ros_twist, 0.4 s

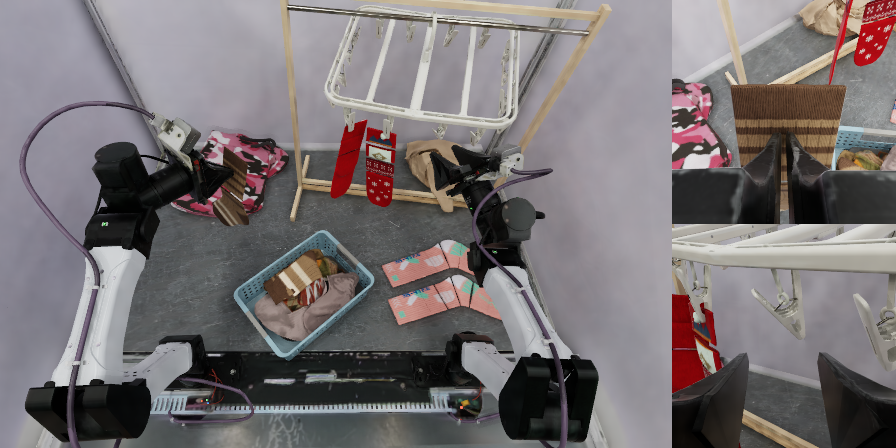R 344 -244 380, 85 37 39, 40 -92 0, 49. L 302 202 367, 73 -67 -13, -67 -74 1, 3. Camera -193 1 891, 57 -2 -82, -1 -100 2

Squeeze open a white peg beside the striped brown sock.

right_twist: {linear: {x: 0.000, y: 0.000, z: 0.000}, angular: {x: 0.00, y: 0.00, z: 0.00}}
right_gripper: {position: 0.050}
left_twist: {linear: {x: -0.006, y: -0.117, z: -0.006}, angular: {x: -0.06, y: -0.06, z: -0.11}}
left_gripper: {position: 0.000}
